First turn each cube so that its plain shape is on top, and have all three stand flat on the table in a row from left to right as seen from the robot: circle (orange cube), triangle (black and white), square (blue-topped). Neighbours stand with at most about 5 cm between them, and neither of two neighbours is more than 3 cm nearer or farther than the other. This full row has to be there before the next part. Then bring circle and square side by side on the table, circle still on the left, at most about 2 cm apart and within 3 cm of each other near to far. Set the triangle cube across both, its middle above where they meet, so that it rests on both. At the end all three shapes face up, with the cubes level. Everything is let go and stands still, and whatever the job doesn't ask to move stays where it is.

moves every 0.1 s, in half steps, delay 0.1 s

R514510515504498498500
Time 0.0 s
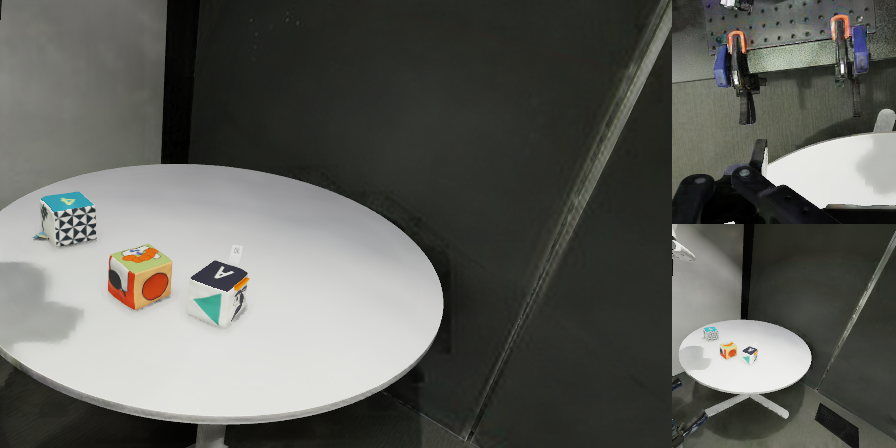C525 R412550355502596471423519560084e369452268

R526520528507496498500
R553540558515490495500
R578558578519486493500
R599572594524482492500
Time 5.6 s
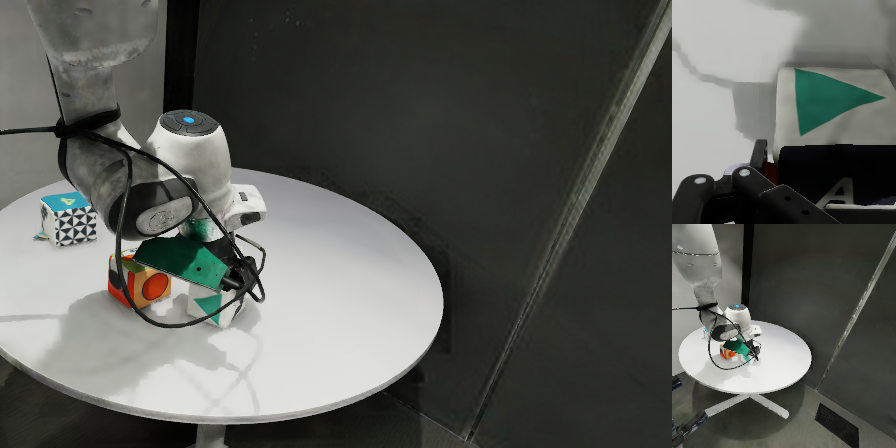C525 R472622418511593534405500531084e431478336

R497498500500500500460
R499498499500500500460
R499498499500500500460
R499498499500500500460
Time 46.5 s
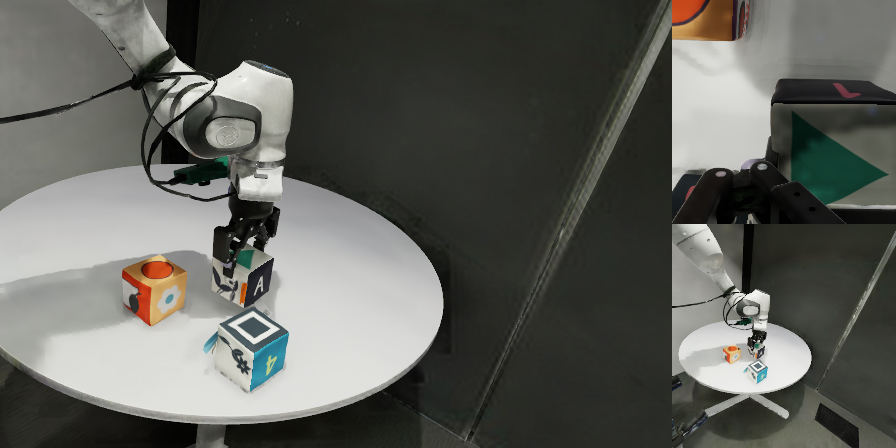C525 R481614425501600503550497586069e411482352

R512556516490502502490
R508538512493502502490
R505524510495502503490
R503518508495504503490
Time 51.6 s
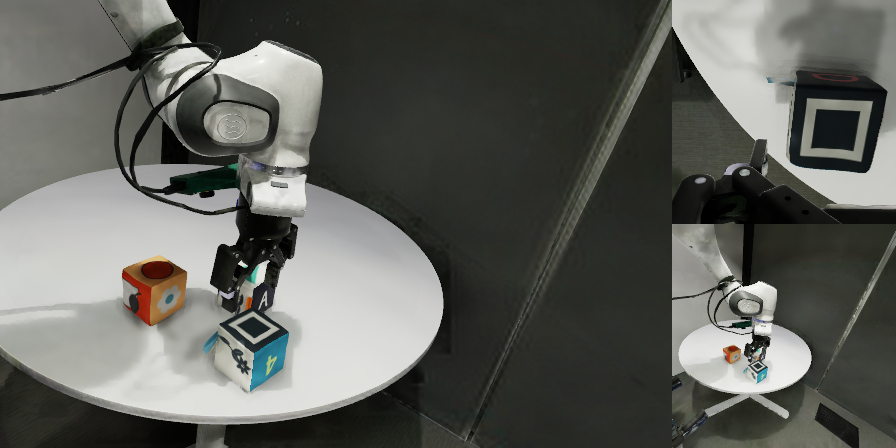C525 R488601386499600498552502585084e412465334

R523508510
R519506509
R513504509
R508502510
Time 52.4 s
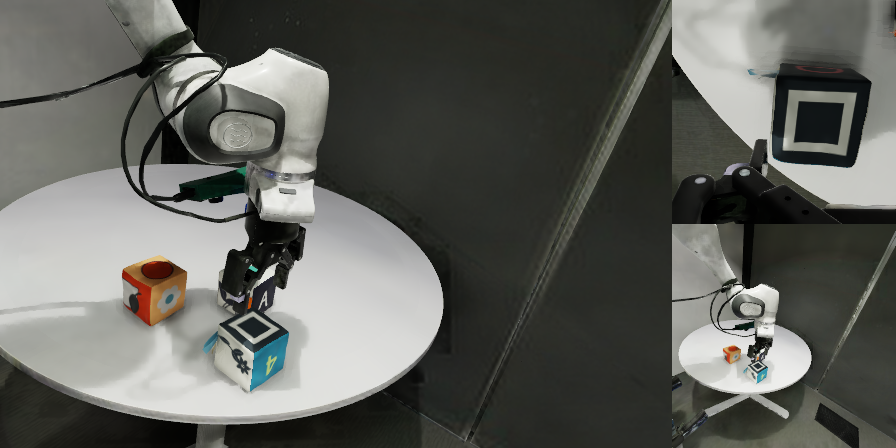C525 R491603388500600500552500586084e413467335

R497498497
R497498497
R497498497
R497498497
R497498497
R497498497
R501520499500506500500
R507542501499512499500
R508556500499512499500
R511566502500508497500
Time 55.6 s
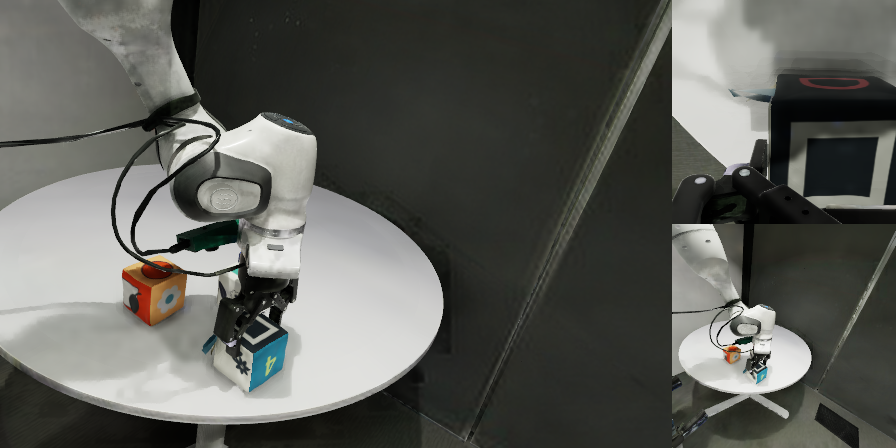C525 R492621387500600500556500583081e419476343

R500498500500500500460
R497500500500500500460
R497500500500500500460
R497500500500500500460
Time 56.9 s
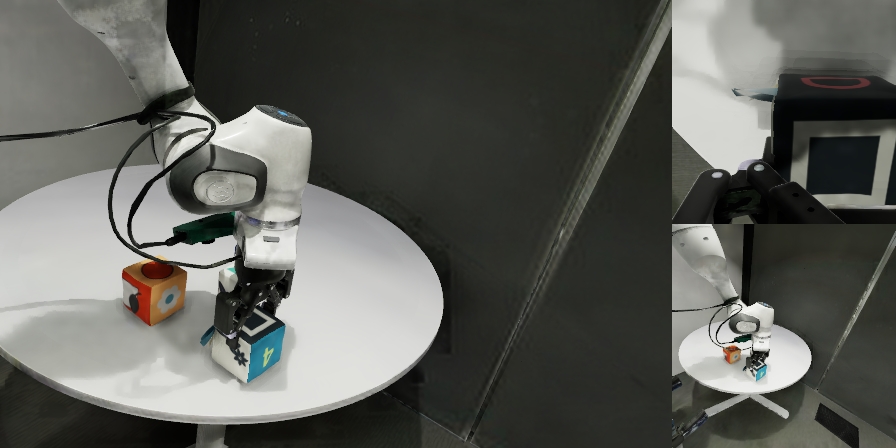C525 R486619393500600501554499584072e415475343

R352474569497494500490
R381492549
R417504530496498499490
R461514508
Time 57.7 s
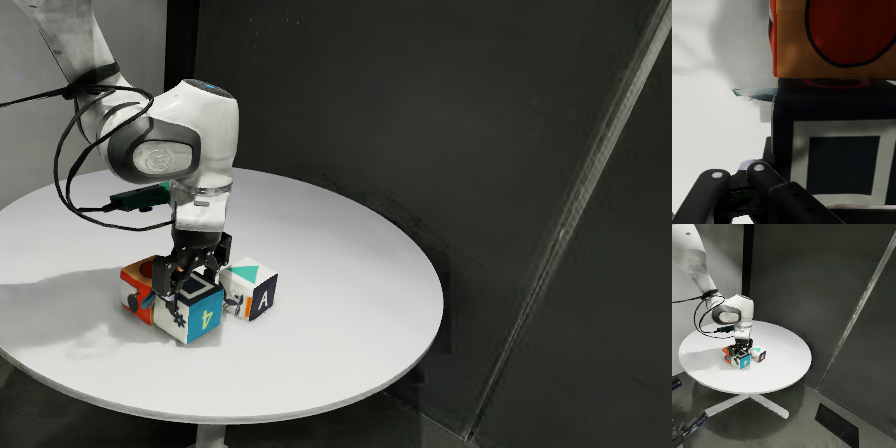C525 R462620404499600500550500587072e405472345

R510504498
R508502500
R508500500
R506500500
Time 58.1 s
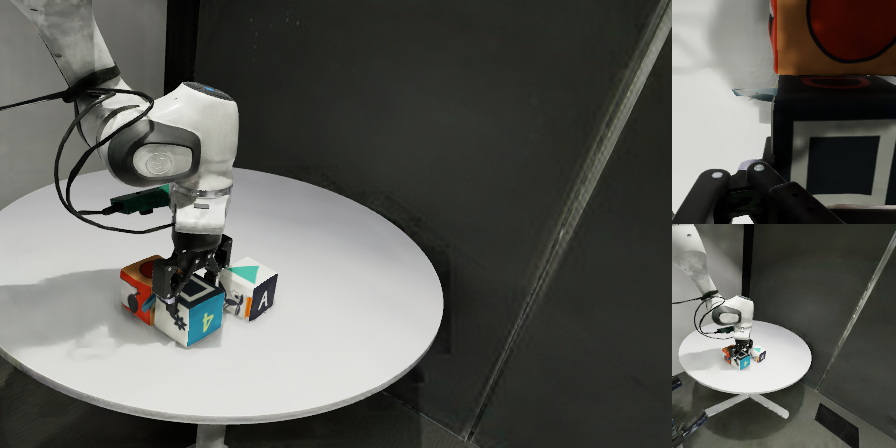C525 R463620404500600500551500586072e406473346

R504500501
hold
hold
hold
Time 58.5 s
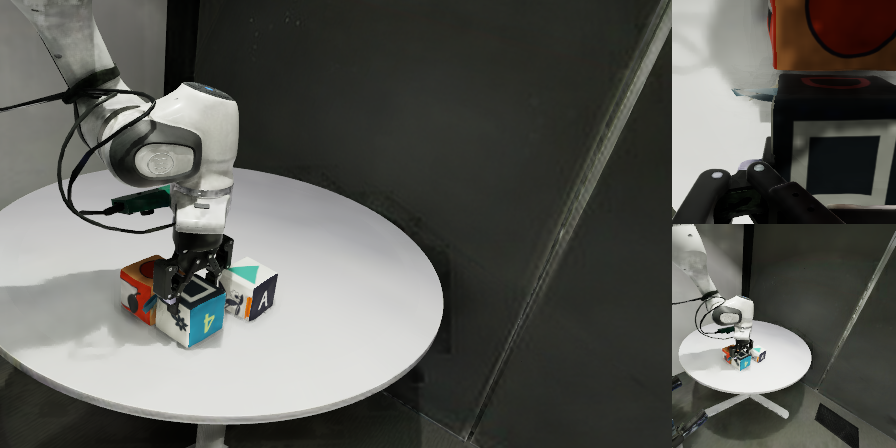C525 R463620404500600500551500586072e406473346

hold
hold
hold
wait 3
R500500500500500500514
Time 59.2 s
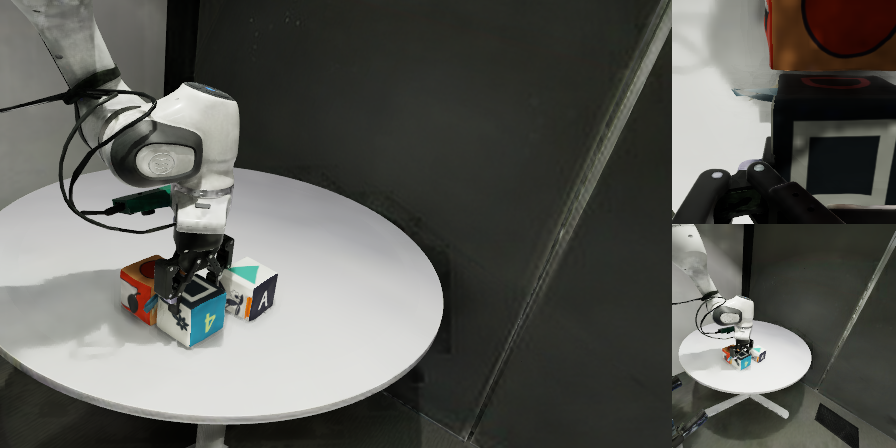C525 R464621404500600500551500586072e406473346

R500500500500500500513
R499500499500500500513
R500500500500500500507
R499500499
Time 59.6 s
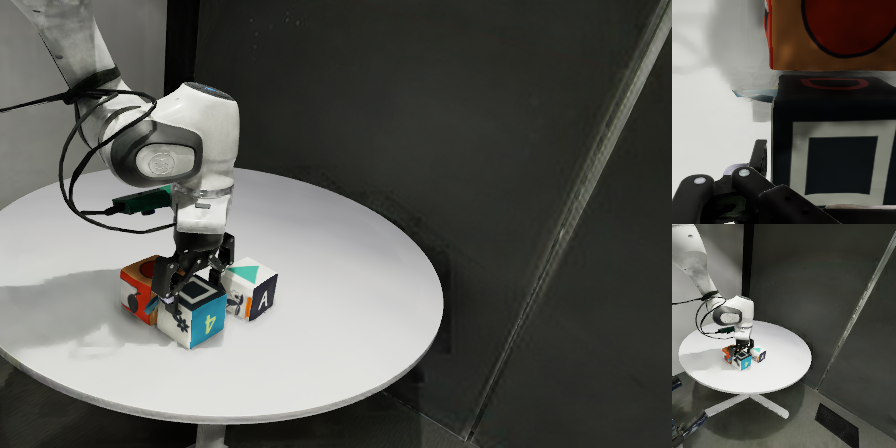C525 R464621404500600500551500586084e406473346

R499500499
R499500499
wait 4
R493468493
R486438485499502501500
R494404497
R502376507
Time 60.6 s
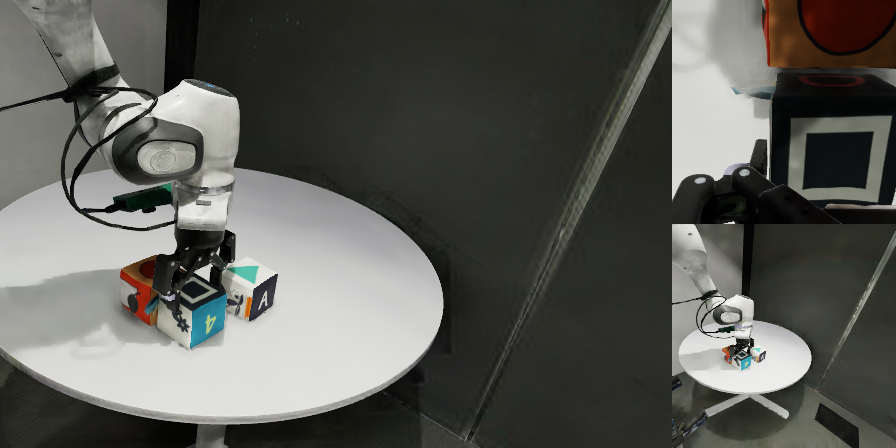C525 R465617404501600499551500586084e405471344

R526372540500500503500
R550380567
R574410594
R592440610
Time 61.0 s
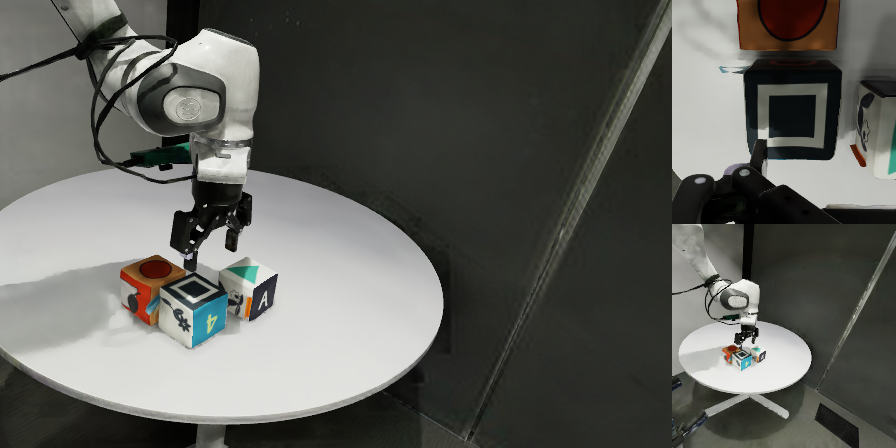C525 R470599413501600501551499586084e405468341

R586490599
R575536584
R546564557
R520570537
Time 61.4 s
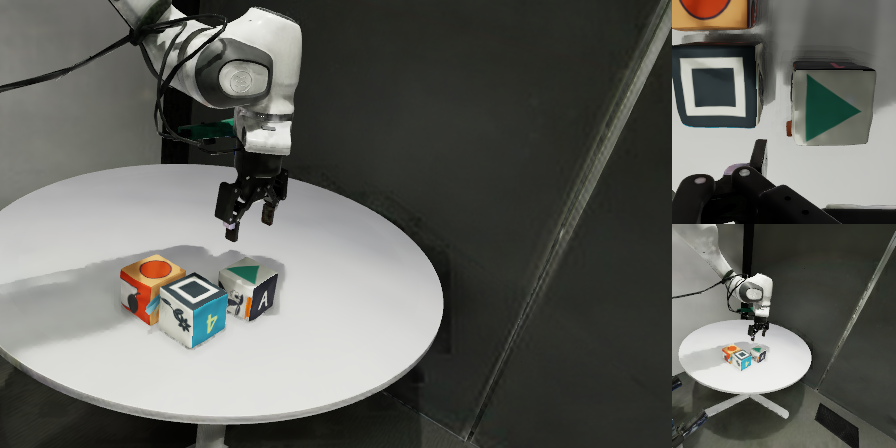C525 R482597424502600500551499586084e409474346

R504548525
R497522519
R495502517
R494494516504502504500
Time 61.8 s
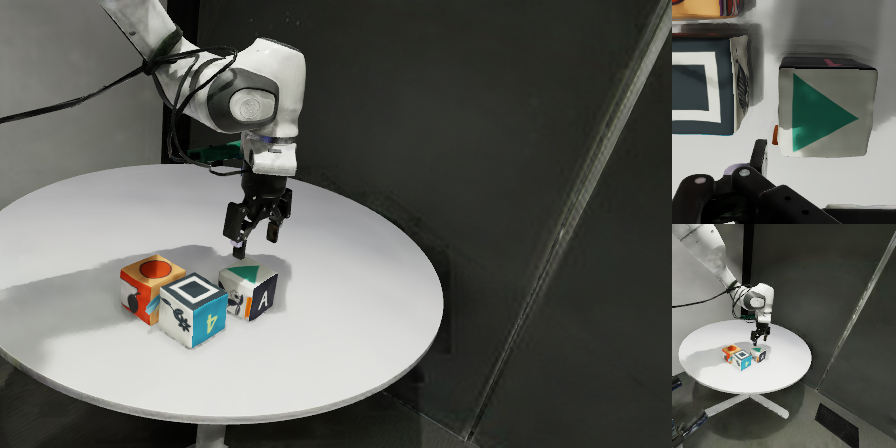C525 R484604425502600498551501586084e412480350

R494494513504502504500
R491496510503502505500
R492496506
R493498505
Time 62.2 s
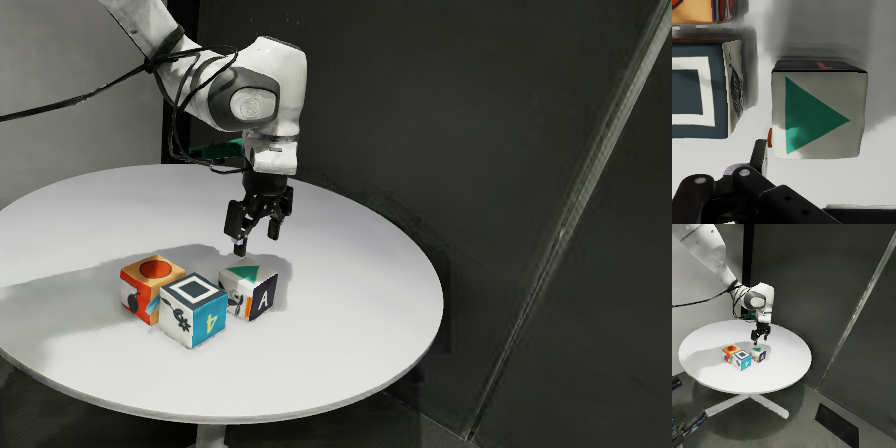C525 R483603427501600500552500585084e412481350

R496500502
hold
hold
hold
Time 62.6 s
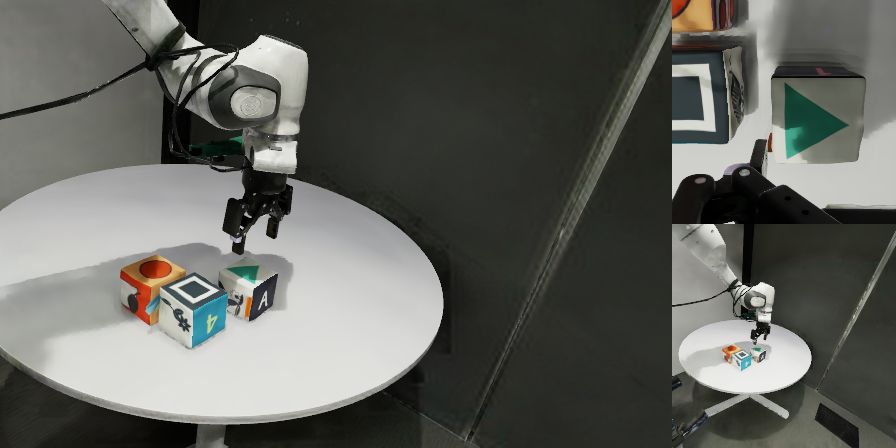C525 R483603427500600500552500585084e412481350

hold
hold
hold
hold
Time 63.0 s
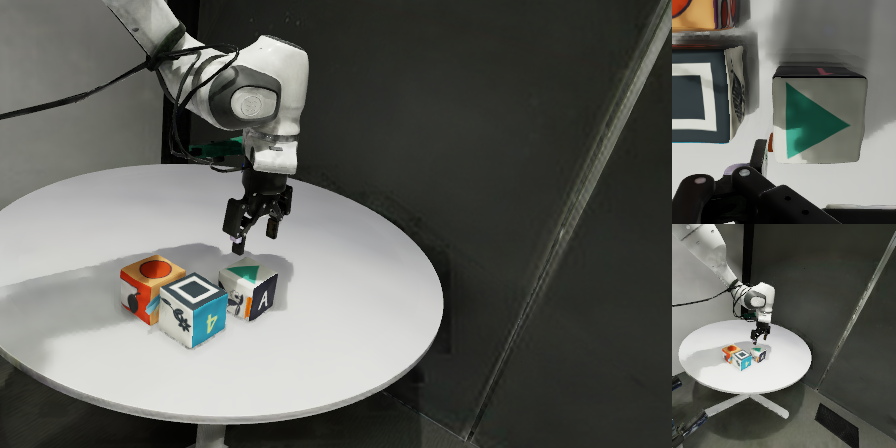C525 R483603427500600500552500586084e412481350

R498520496
R495540493503500500500
R498552496
R506558503
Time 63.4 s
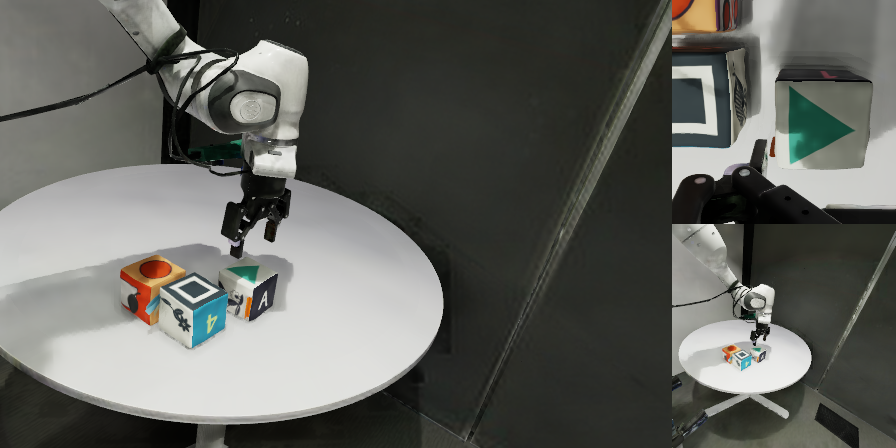C525 R482607427498600499551501586084e413482351

R509558505
R509556508
R510552509
R510552509
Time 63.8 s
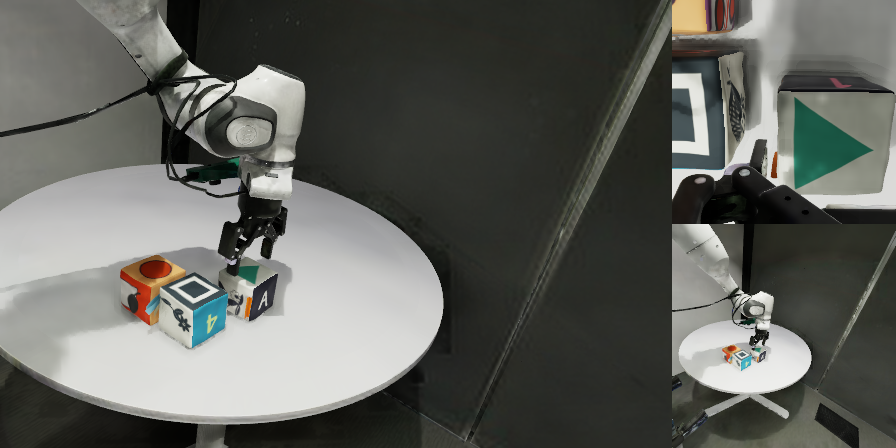C525 R482615426498600499551502586084e414486353

R507542504
R504534498501500496500
R504518498
R506508503
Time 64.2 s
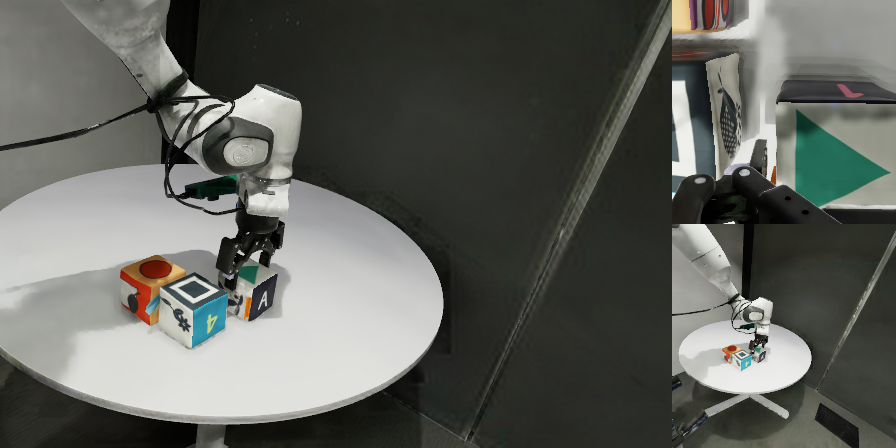C525 R482621425498600498551503586084e415489355

R506500505503500494500
R506498505503500494500
R506498505503500494500
R506500505503500494500
R503500503
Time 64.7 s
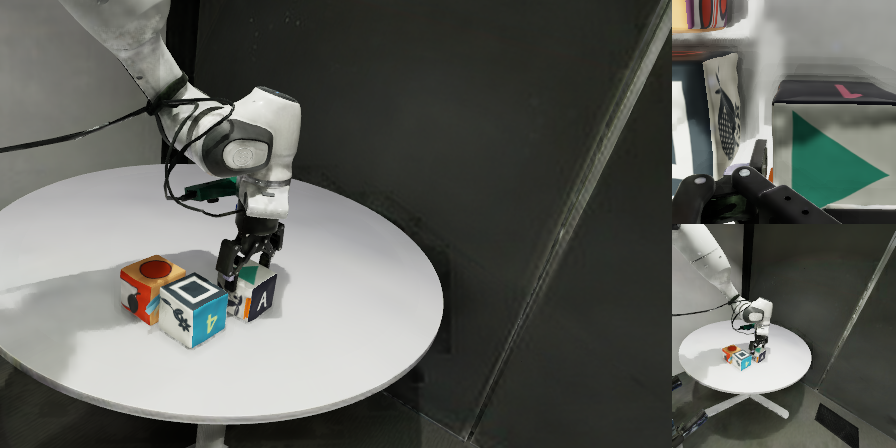C525 R482621426499600499551501586084e415490355

hold
hold
R498502496
R497500495
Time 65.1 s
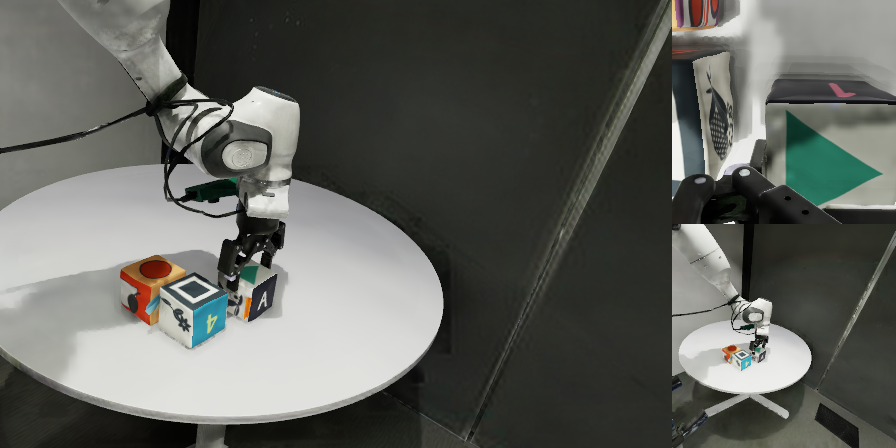C525 R483622427500600500551500586084e415490355

R498500496
R498498496
R501496496
R501496496
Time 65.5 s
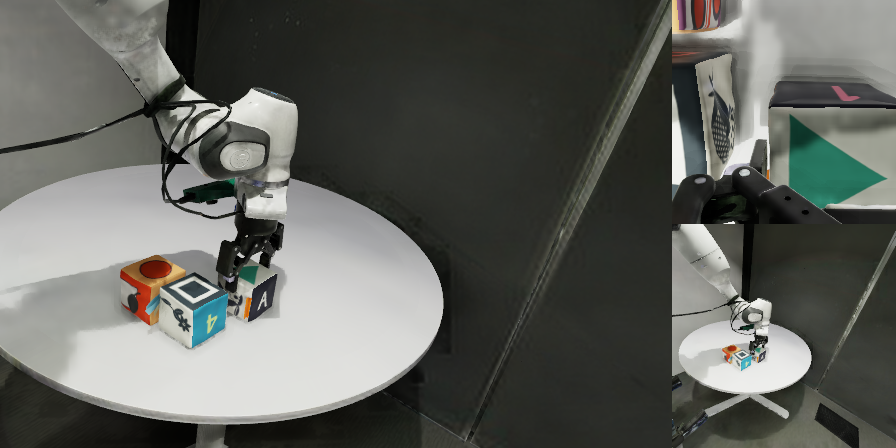C525 R482622426500600500551500586084e415490355

R503496497
R503496497500502500460
R501496499500502500460
R500496497500500500460
R499496499500500500460
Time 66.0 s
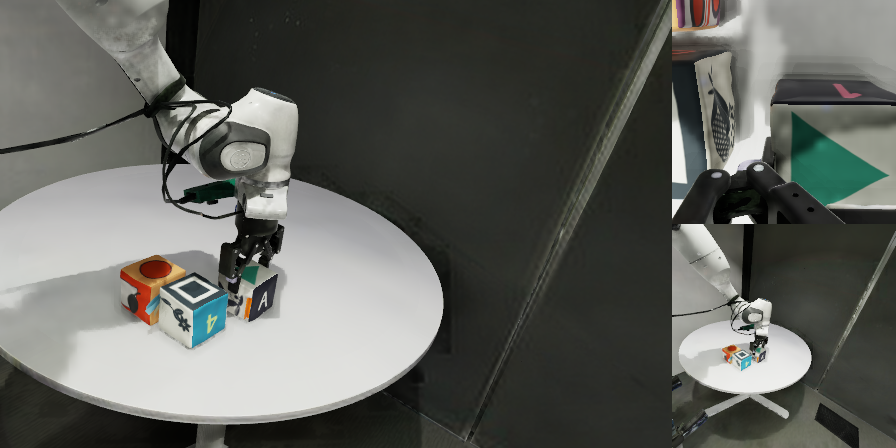C525 R482622426500600500552500586069e415490355

R499498499500500500460
R499498499500500500460
R499498499500500500460
hold
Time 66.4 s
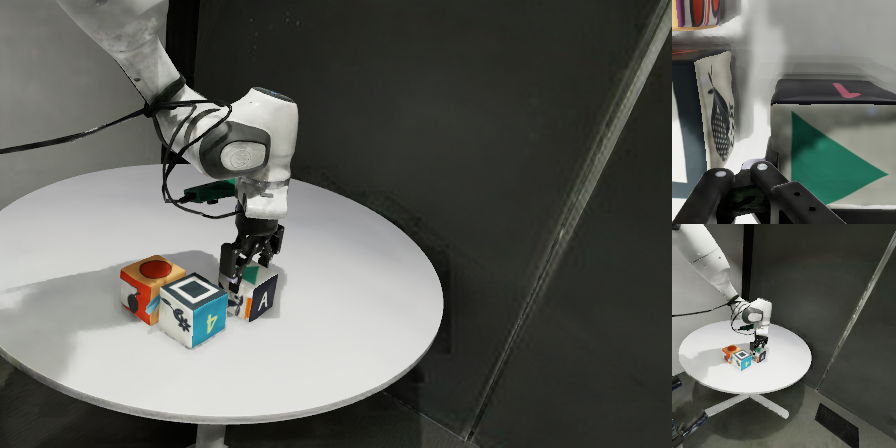C525 R482622426500600500552500586069e415489355

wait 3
R499478499
R499456499
R491412495
R481374491
R449354473
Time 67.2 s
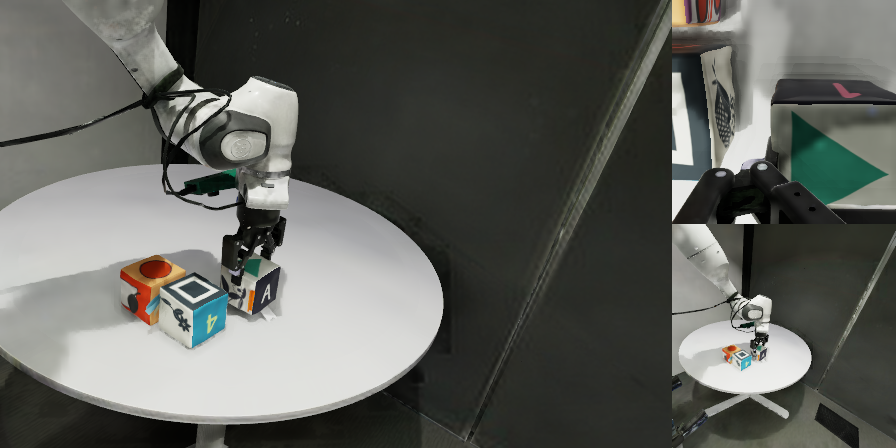C525 R483613427503600500551498586069e412484352

R421348456497500506490
R385384434497500506490
R361420418499500507490
R359472414497500506490
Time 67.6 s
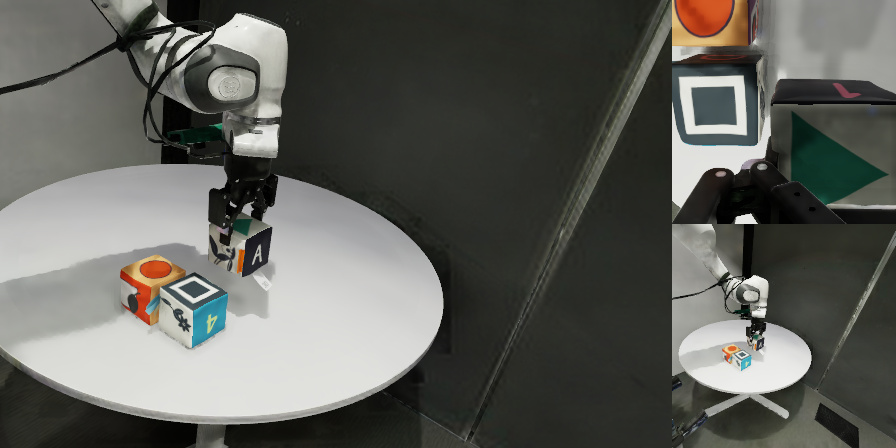C525 R471594421502600500551499586069e405470343

R372506420
R409526440
R443536459
R476532479
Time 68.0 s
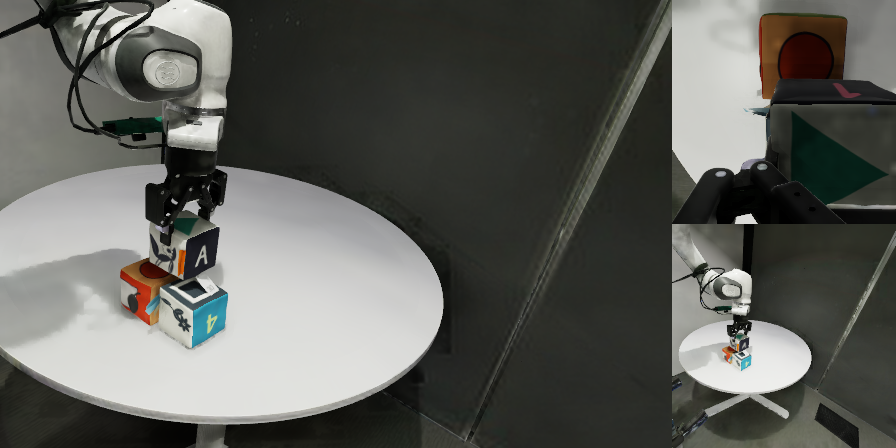C525 R454597411500600498551502586069e399462335

R497528495
R505514507
R508506515
R510502519
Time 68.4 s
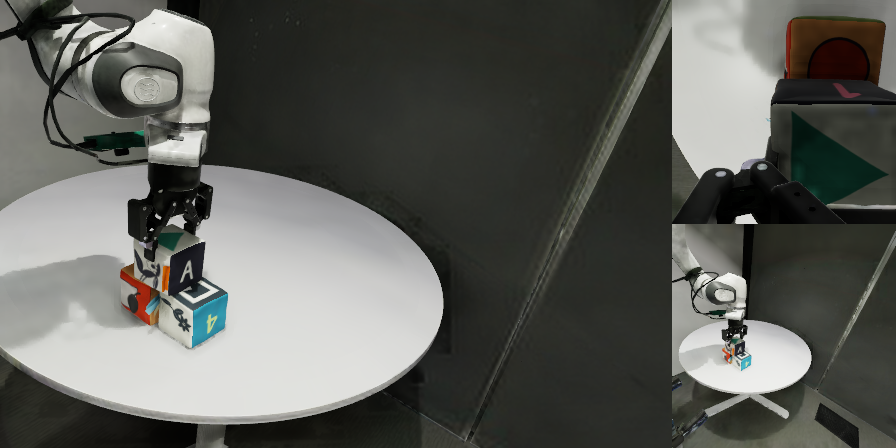C525 R452601408501600498551502586069e399462334

R510500519
R510500519
R510500519
R508500518
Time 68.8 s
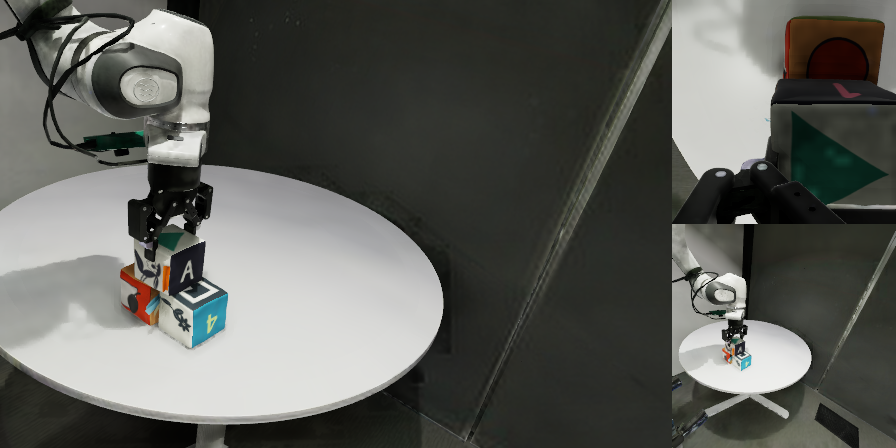C525 R452601408501600498551501586069e399462334

R508502515
R508502512
R506504508
R504506504
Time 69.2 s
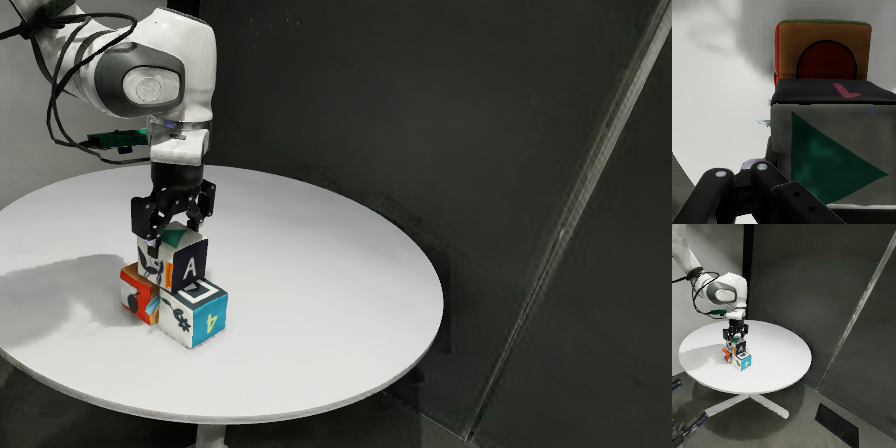C525 R453600410501600500552500585069e399462335

R501504501
hold
hold
R497498497
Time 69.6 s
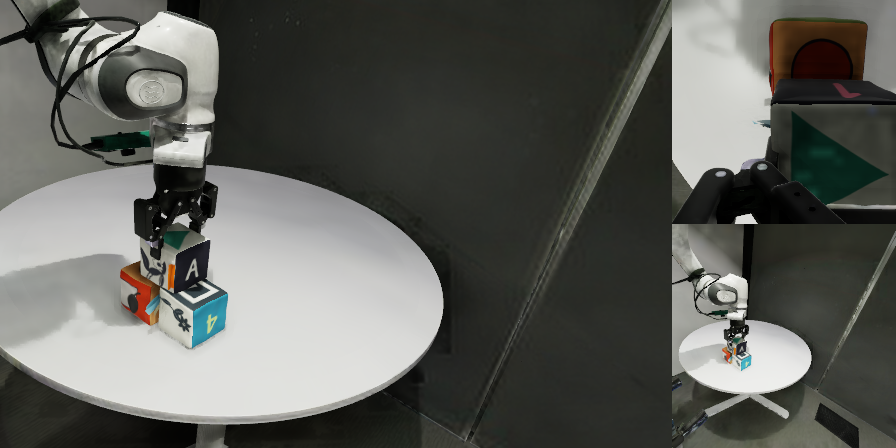C525 R453601410501600500552500586069e399463336

R497498497
R497498497
R497498497
R497498497
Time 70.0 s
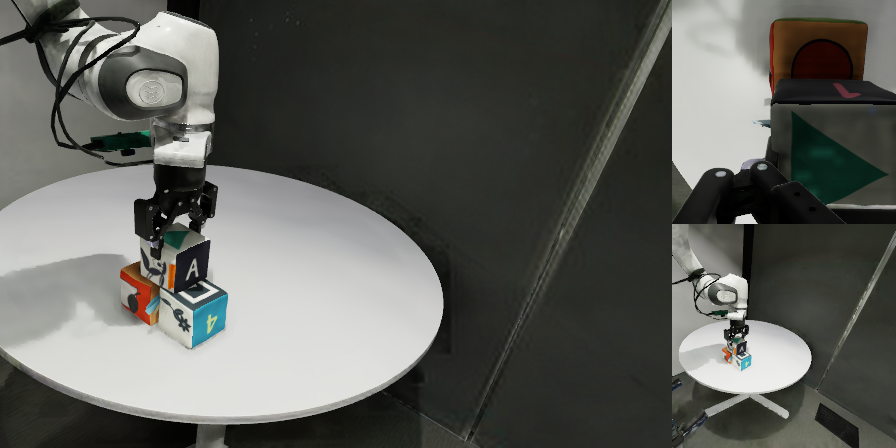C525 R453601410501600500551500586069e399463336

R497498497
R497498497
R497498497501500501515
R497498497501500501515
R498498496500500500515
R498498496500500500510
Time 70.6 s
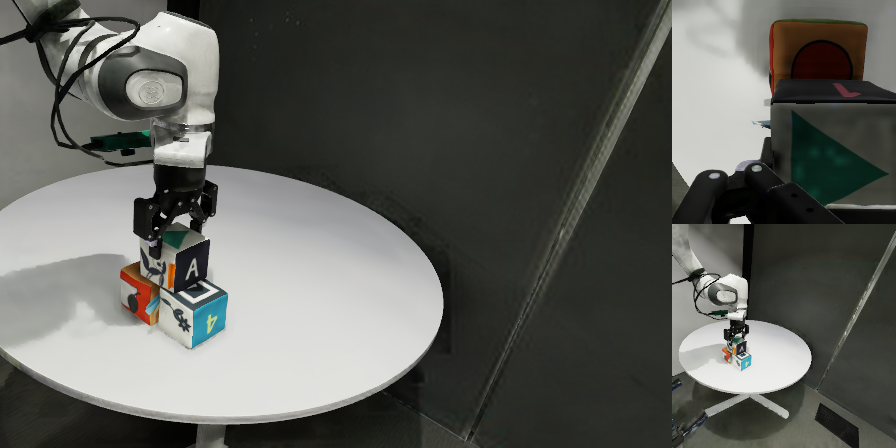C525 R453601411500600500551500586082e399463336

R498498496
R498498496
R498498496
R498498496
R500498497
R500496497
R500496497
hold
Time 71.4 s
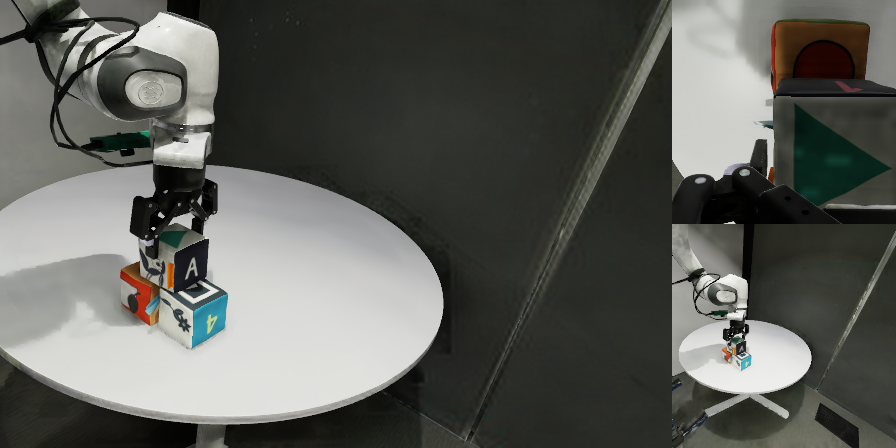C525 R453601410500600500551500586084e399462335

R498472496
R497446492497500500500
R498422493
R500404497
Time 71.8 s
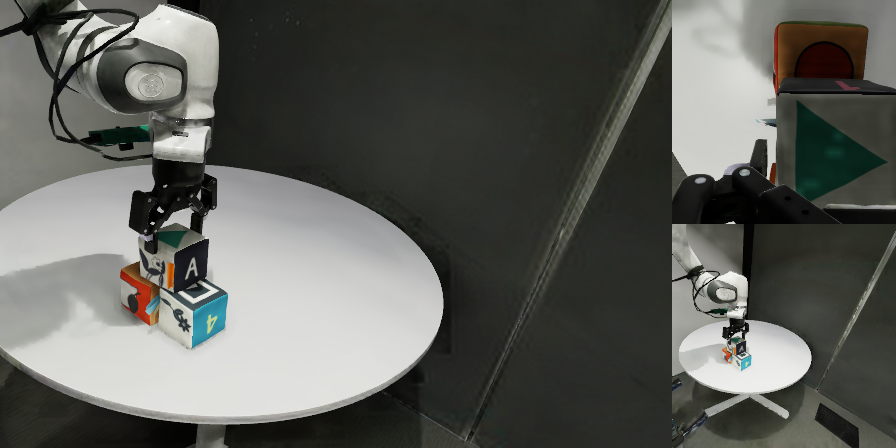C525 R453596410499600500550501586084e399460332

R500398500
R500400503
R502424504500504497500
R503448505
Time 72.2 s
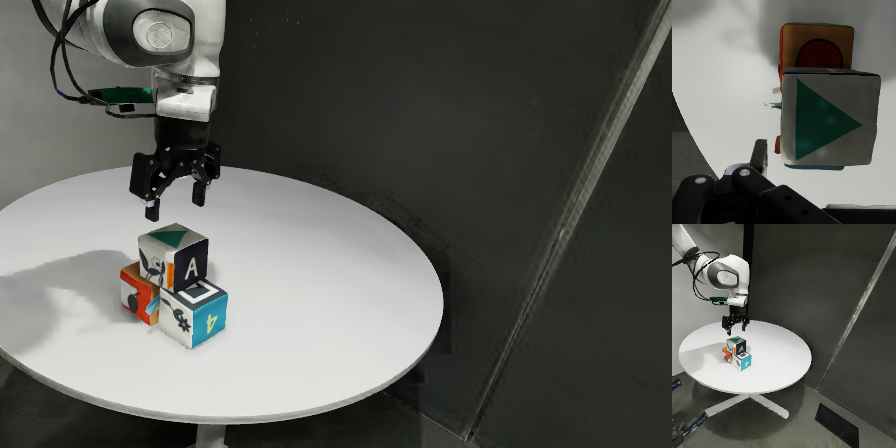C525 R453581409498600501550500587084e399456324

R503476505
R503494505496502496500
R503502505496502496500
R503504505496502496500
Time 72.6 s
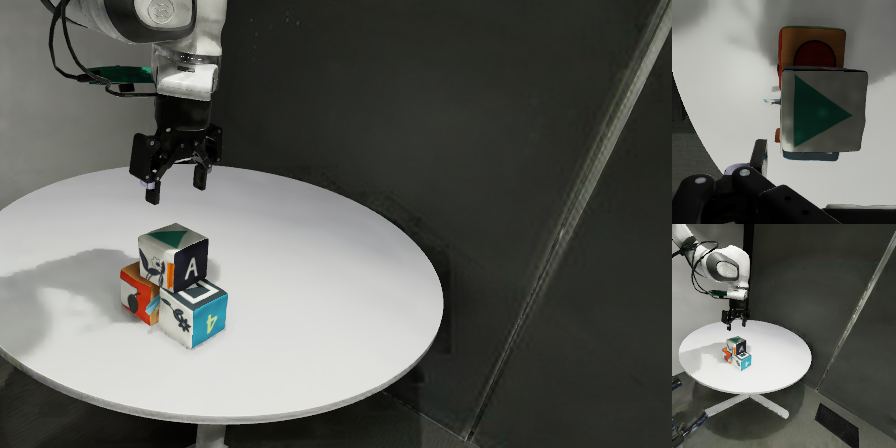C525 R453578409498600502550500587084e398454320

R505504507496504496500
R505504507496504496500
R505504507496502496500
R506504508
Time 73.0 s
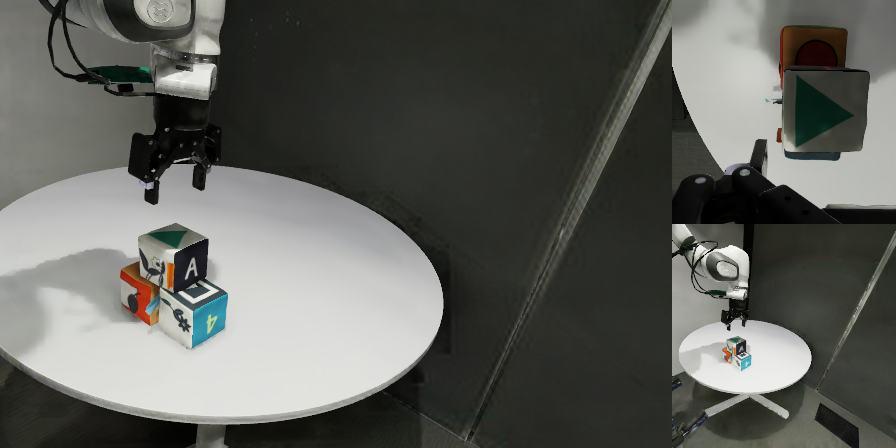C525 R452578409499600501550500586084e398454320

R507504507
R507506504
R506506503
R503504500
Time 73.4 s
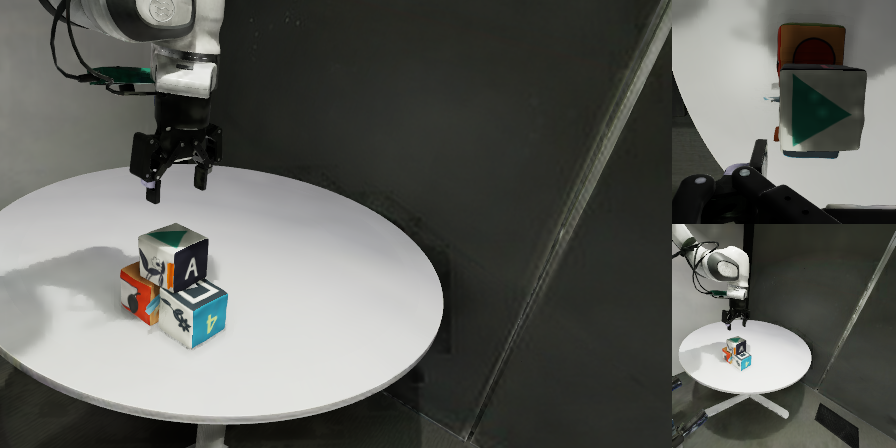C525 R453578410500600499551501586084e398455322

R500500500
hold
hold
hold
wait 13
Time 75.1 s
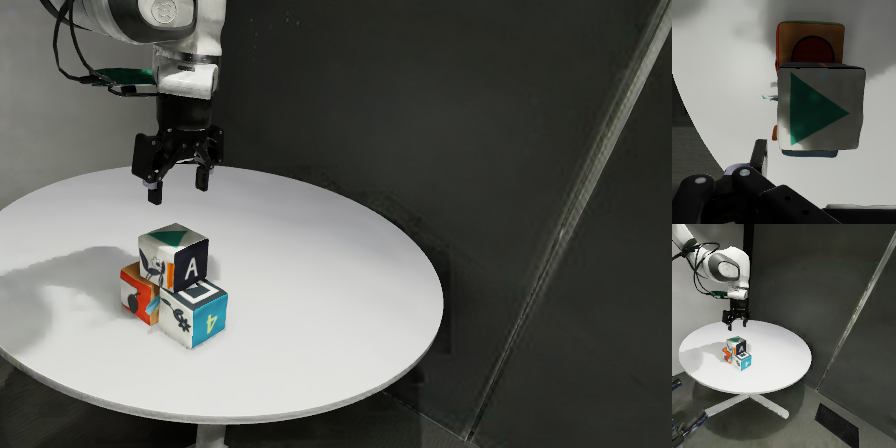C525 R453578410500600499551501586084e398455322

hold
hold
hold
hold
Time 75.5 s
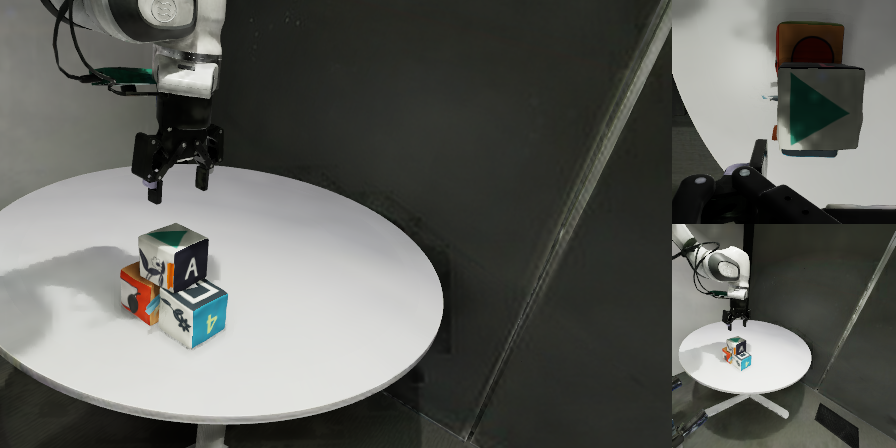C525 R453578410500600499551501586084e398455322

done
